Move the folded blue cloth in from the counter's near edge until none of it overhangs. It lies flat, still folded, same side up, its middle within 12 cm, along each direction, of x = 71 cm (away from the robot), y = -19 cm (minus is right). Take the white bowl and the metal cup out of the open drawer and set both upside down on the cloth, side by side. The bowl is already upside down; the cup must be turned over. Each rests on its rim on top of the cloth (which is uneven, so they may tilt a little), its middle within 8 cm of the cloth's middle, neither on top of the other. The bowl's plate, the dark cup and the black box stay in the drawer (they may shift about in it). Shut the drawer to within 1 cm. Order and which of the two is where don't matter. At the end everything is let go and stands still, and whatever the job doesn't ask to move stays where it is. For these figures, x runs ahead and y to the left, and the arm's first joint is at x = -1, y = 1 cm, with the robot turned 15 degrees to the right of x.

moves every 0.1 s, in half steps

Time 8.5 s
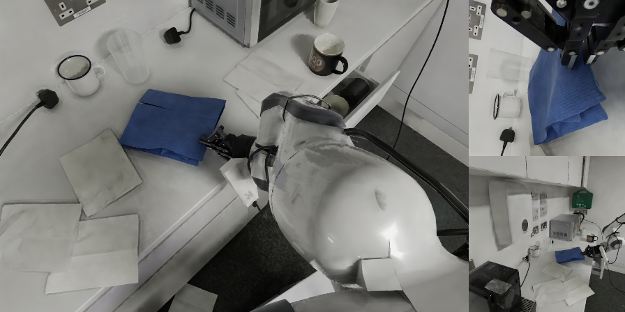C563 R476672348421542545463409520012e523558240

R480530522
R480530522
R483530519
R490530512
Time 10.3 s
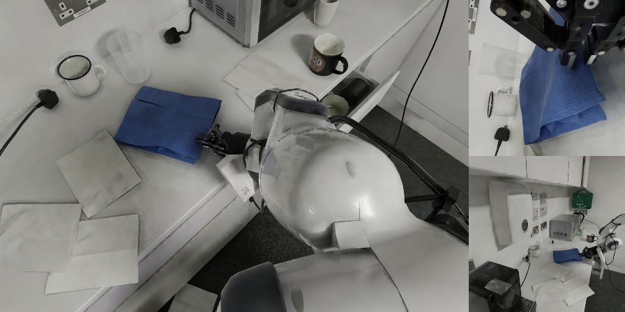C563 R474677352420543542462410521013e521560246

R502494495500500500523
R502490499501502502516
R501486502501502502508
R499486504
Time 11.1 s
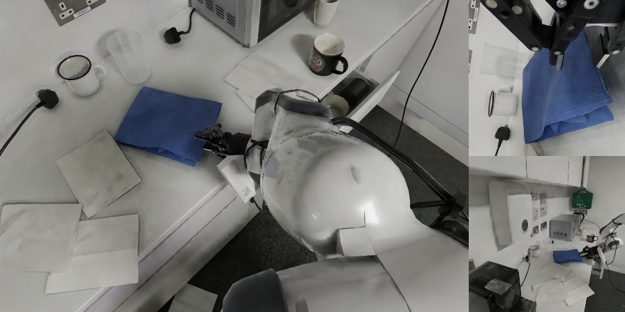C563 R474676351420543542462410520036e522560245

hold
hold
R520502491
R541502479
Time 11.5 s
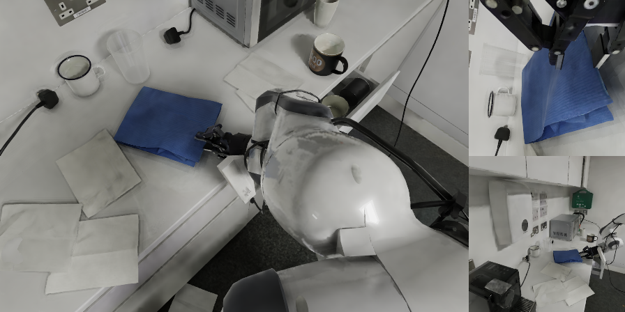C563 R475676350421544542462410521036e522559244

R561490469503496497500
R569474462504490492500
R571452460506482487500
R569436460507476483500
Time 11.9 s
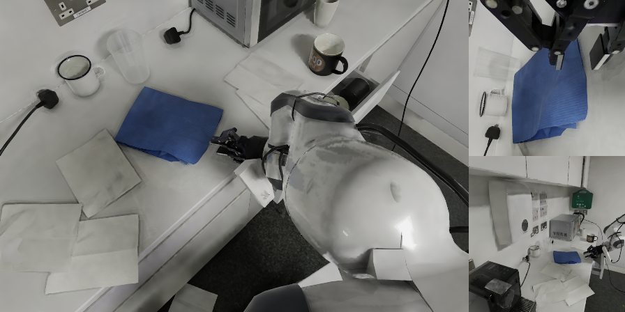C563 R486675347422549540455413519036e525558240

R571440472506468476500
R573452484504464471500
R575470503506462468500
R575486520505460466500
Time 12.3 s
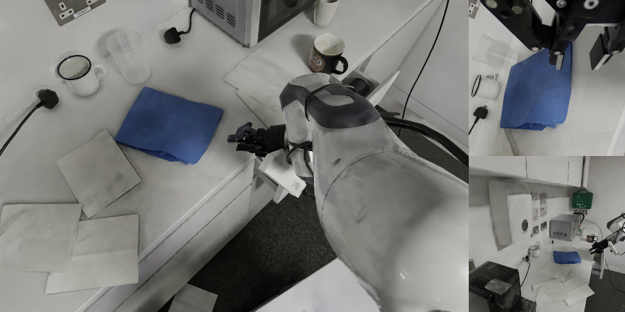C563 R498668344426561529438422507036e528556233

R577496530502458465500
R577504536502458465500
R580512539500458464500
R581518541500458464500
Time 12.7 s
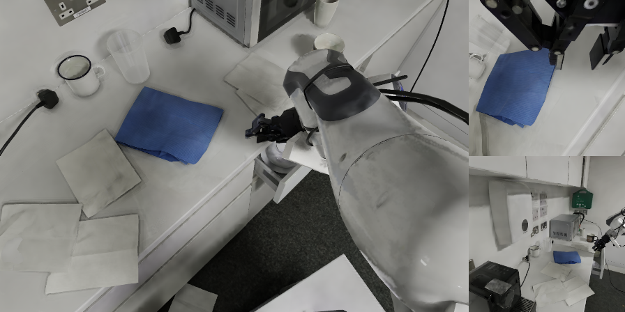C563 R510666348436574518424436491036e529556235

R583520542499456462500
R583520542499456462500
R585518542499454462500
R587518541499454462500
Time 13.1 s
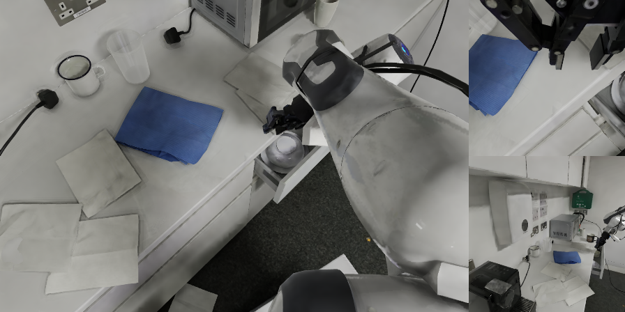C563 R522666353450586509415454475036e529558241

R589518540499454462500
R591520540499454462500
R590522538499454462500
R592522537497454461500
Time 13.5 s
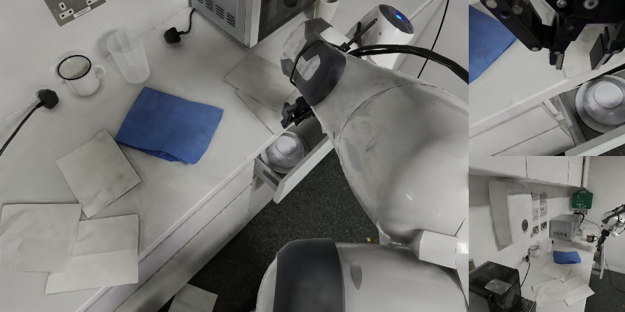C563 R534666358468595504414473457036e528560246

R592532537497454461500
R589538536495458463500
R570536530495468474500
R561540529496472478500
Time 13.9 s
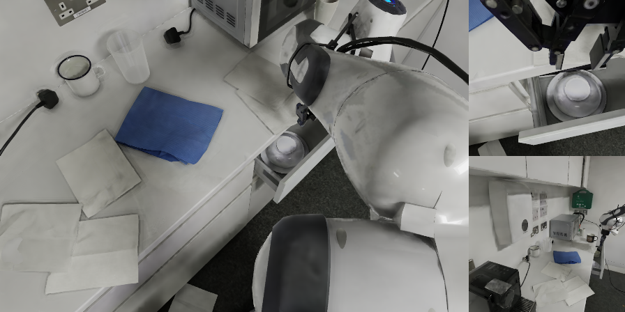C563 R545669362483599500419487443036e528562251

R554542527497476480500
R550542527498478482500
R545540524498480484500
R540534522497482486500
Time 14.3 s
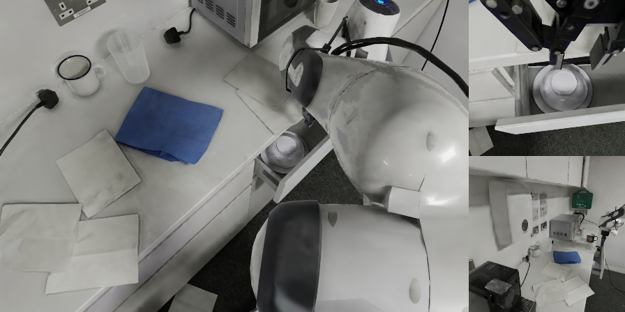C563 R550672364491600500423493437036e528564255

R537532519497484486500
R534528518498486488500
R531528516498486488500
R531528514497488491500
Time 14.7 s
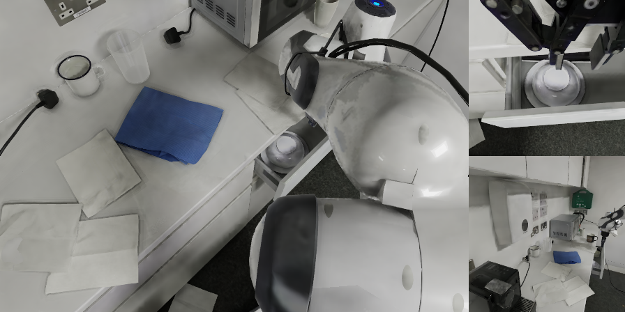C563 R553674366495600501425497434036e528565256

R531530514497488491500
R526526514497488491500
R521524512495490493500
R517520511496492495500
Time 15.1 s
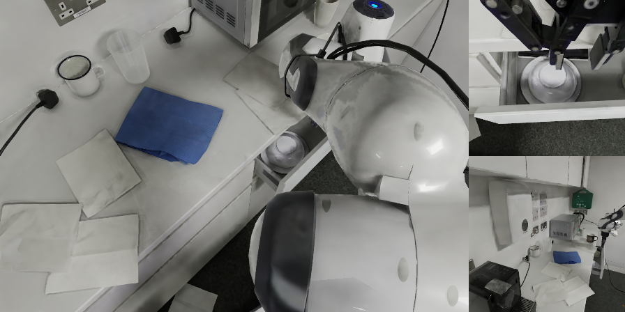C563 R555675366497600501427499432036e528565257

R516518509496492495500
R516518509496492495500
R515518507496492495500
R513518508497494497500
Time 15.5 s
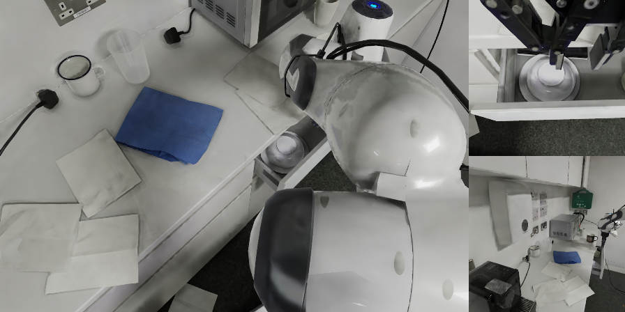C563 R556676367498600500428499430036e528566258

R508512505
R503506503
hold
hold
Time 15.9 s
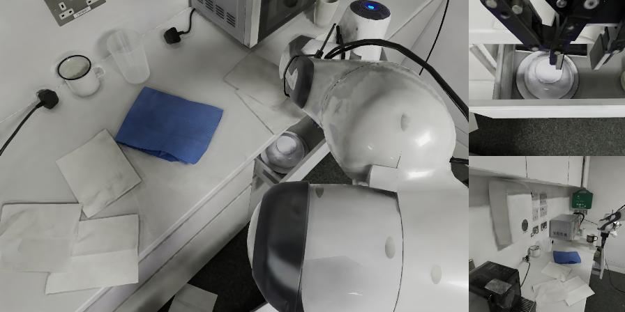C563 R557678368499600500429499429036e528567260

R499496496
R499496496
R498498494
R498498494
R498498494
R498498494
R498498494
R498498494
R499528492505502509500
R502558489514502516500
R504584488521502522500
R505600492523502522500
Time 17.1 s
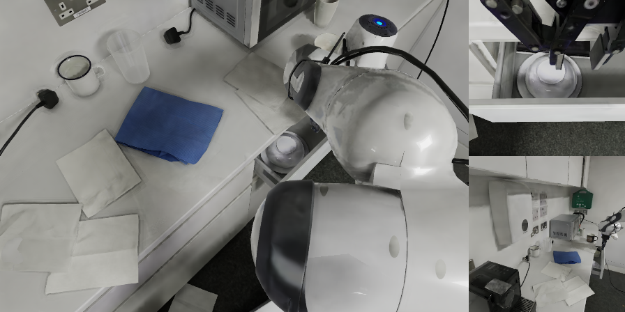C563 R557682367494600503429498429036e528567260

R501606497521502518500
R496606506519502517500
R490604512514502510500
R490604519511502507500
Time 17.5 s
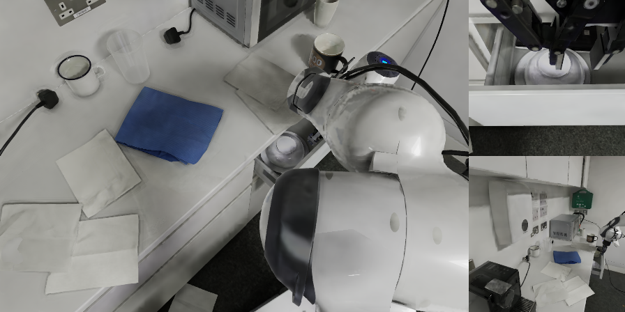C563 R557699366485598510430497429036e530571265

R498584511503502497500
R510564503497504492500
R524536491491504486500
R537518485487504481500
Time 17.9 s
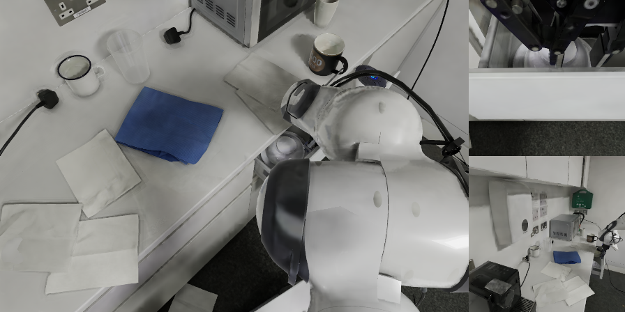C563 R556707365488599508430497428036e530574269

R557512464487504481500
R574512446488504485500
R589512430490504489500
R597512414490504489500
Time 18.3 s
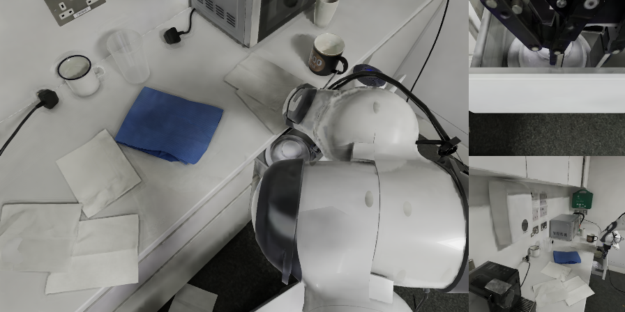C563 R563708361495600504430499429036e529574269

R597510403490504491500
R591506399491502493500
R565502421494500496500
R540500445
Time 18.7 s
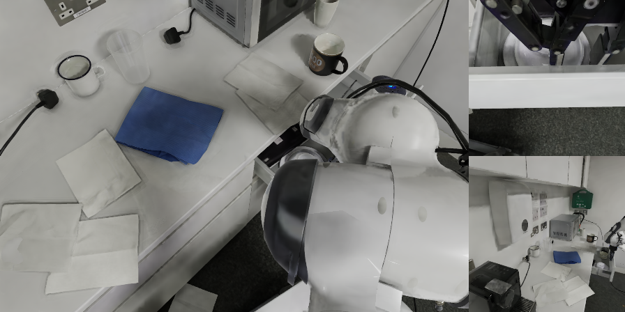C563 R575709350499600499429498430036e531573267

R518498468
R503496484
R497494520
R497490552502502499500
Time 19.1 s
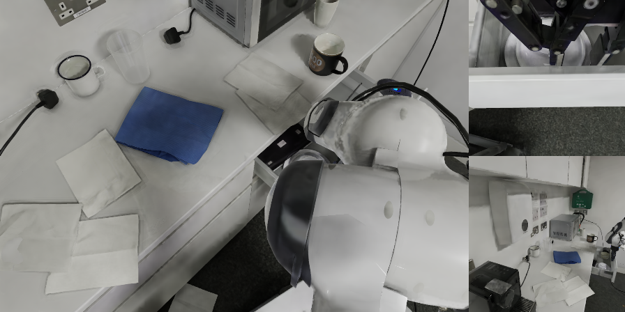C563 R576708349499600498429498429036e532572267

R499490579
R514496597501512497500
R529510604501520496500
R542522604500526494500
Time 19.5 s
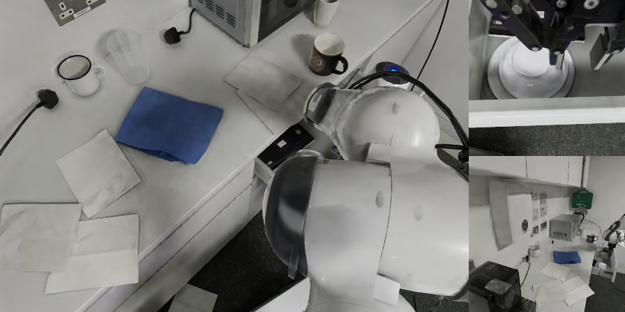C563 R577704360500600502426501432036e532575270

R550528603500530494500
R556530603501532496500
R556530601501532496500
R542528581499524498500
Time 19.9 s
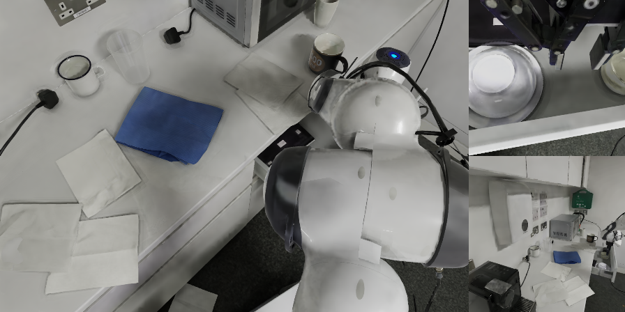C563 R584705372504600503419505442036e533582277

R535526574500522500500
R529526568500522500500
R526524565500522500500
R522524560501520502500
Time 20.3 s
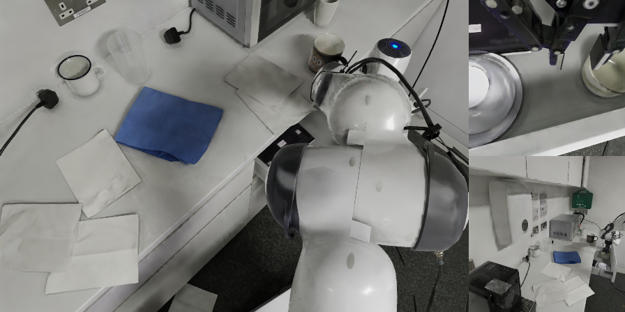C563 R589706379507600502414507449036e534589282

R517524553501516502500
R514524546501514502500
R510522541501514502500
R509522537501512504500
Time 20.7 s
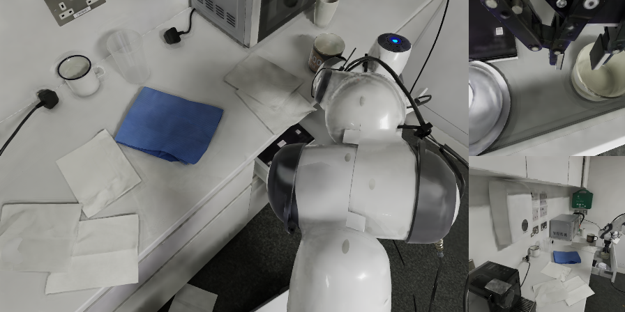C563 R591707383508600503412508453036e535593285

R506522534501512504500
R507522531501510504500
R506522530501510504500
R503520526499510504500
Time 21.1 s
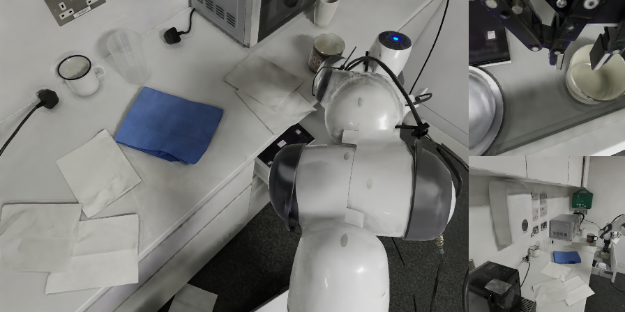C563 R593707385508600503411509455036e535595286

R499520522499508504500
R498520518499506504500
R497520516499506504500
R497520514499506504500
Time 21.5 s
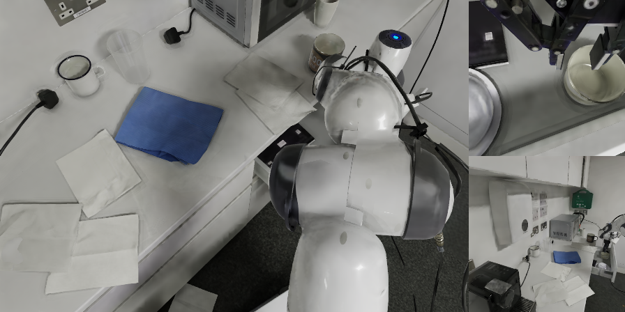C563 R593707386508600503411509456036e536596287

R497520514499506504500
R498518513
R500512511
R501506508
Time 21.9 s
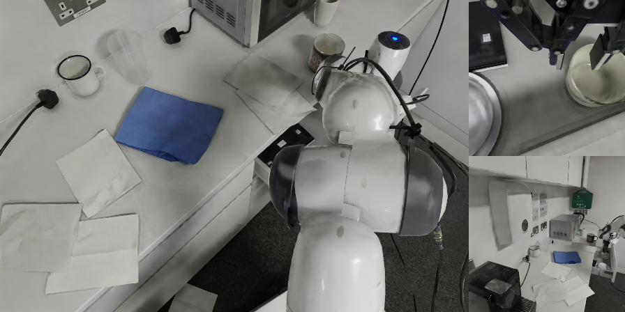C563 R593710388507600503410507458036e536598288

R499500504
R500496500
R499496498
R499496496
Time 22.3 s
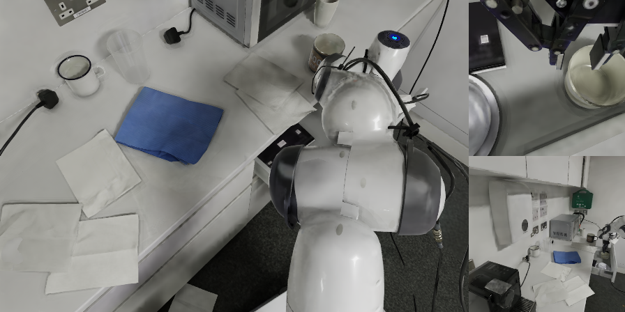C563 R593710388507600503409507458036e536600288

R499498496
R499498496
R499498496
R497498497
R497498497
R497498497
R499524498
R500550500
R503574501
R505592507
R507582514
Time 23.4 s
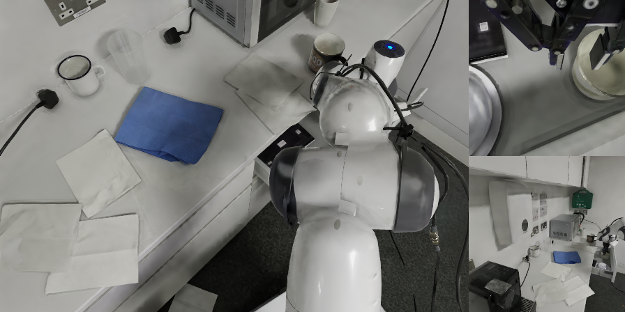C563 R592718386506600500409505459036e536603290

R510568522506498498500
R509542524508498497463
R509522524508498497463
R506510523506498498466
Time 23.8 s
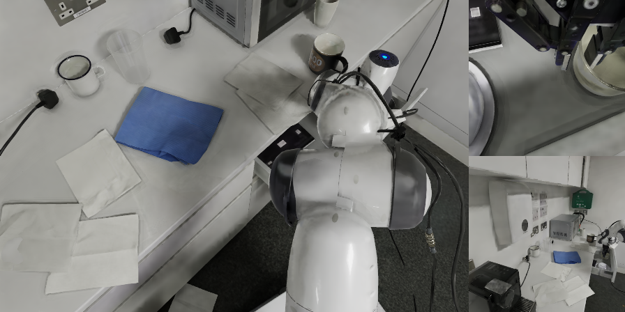C563 R593724386506600500409506459019e537607291

R506508521506496498476
R505508519506498498485
R504512516506498498493
R505512513504498499495
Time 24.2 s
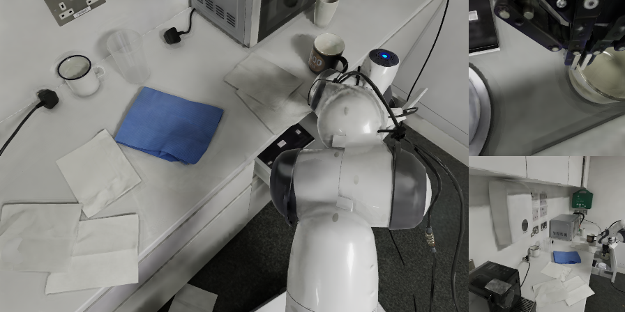C563 R593723388507600502409507459005e537607292

R503512509504498499495
R502510506502498499495
R501510502
R499510498
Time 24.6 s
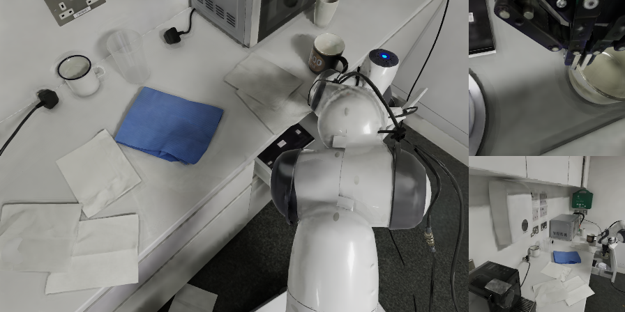C563 R594724389507600503409508459005e537607292

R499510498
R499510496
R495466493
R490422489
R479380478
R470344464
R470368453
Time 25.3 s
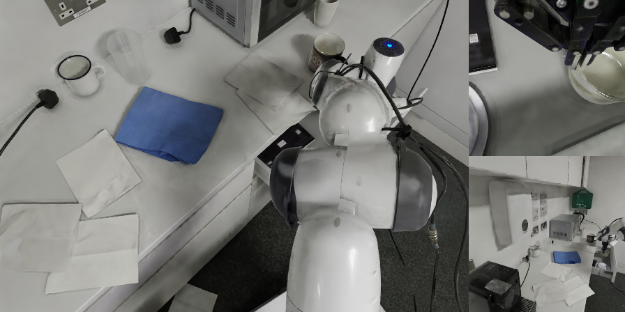C563 R593713392507600507409509459005e536602290

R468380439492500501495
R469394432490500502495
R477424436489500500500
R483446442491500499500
